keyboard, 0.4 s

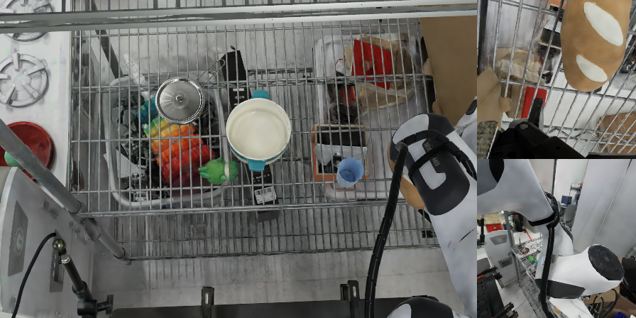R 337 1330 389, -20 94 26, -94 -11 -32, 88. Camera 1430, 0 96 27, 100 0 0

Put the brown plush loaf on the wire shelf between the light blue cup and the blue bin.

> f2
